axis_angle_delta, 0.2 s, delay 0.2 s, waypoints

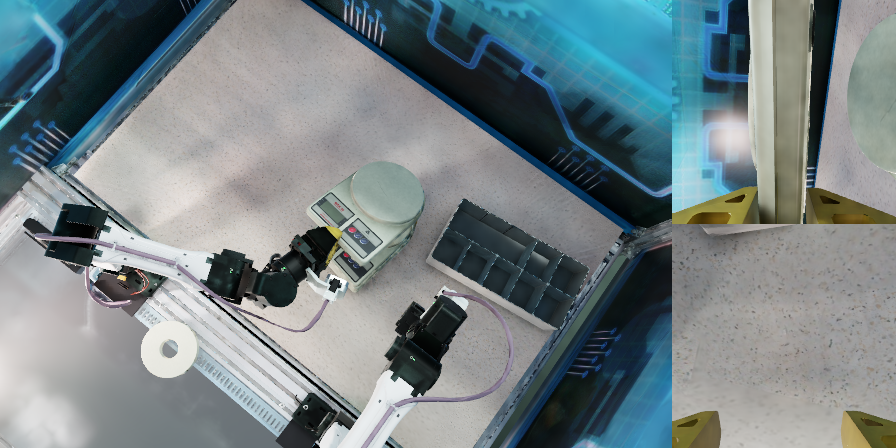R 291 -305 152, 41 0 -91, 0 -100 0, 44. L 301 -65 242, 94 -21 -25, -27 -10 -96, 16. Camera 138 -195 1281, 17 13 -98, 62 -79 0

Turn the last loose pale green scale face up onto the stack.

right position: 0.1 0.0 -0.1; rotation: -0.73 0.15 0.67 0.8; gripper: 4.4
left position: 0.5 -0.9 -0.7; rotation: 0.62 -0.65 0.44 4.4; gripper: 0.0
